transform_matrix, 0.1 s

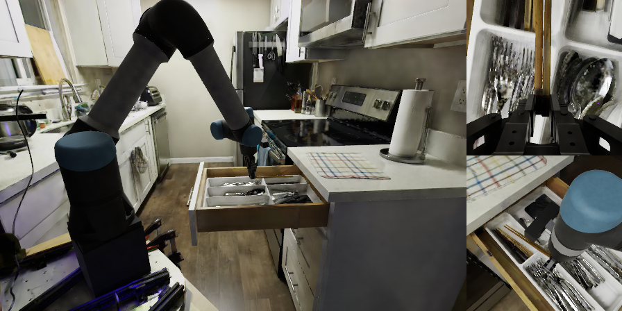R 614 7 -64, 10 -7 -99, -55 -84 0, 12. Camera -123 -589 373, 68 65 -34, 69 -72 -1
matrix: 0.831 -0.547 0.102 0.614 -0.543 -0.837 -0.070 0.007 0.123 0.003 -0.992 -0.064; gripper: 0.012

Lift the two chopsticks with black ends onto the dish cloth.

matrix: 0.826 -0.547 0.133 0.610 -0.541 -0.837 -0.086 0.014 0.159 -0.001 -0.987 -0.050; gripper: 0.000
